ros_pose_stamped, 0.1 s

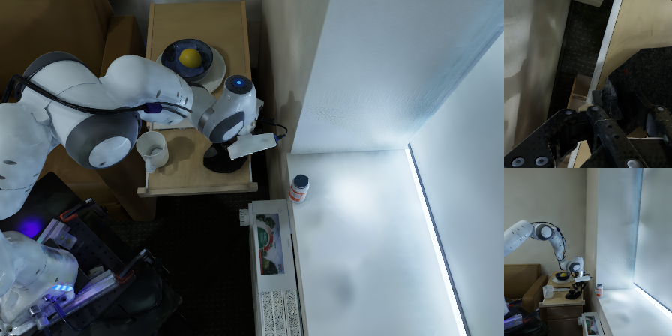R 635 -101 -6, 1 -1 -100, -84 55 -1, 35. Camera 193 -508 1052, 35 29 -89, 65 -76 1
pose: {position: {x: 0.6351, y: -0.1005, z: -0.0055}, orientation: {x: -0.477, y: 0.879, z: -0.006, w: 0.003}}
gripper: {position: 0.0353}

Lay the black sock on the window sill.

pose: {position: {x: 0.6249, y: -0.0966, z: 0.0865}, orientation: {x: -0.475, y: 0.880, z: 0.003, w: -0.002}}
gripper: {position: 0.0001}
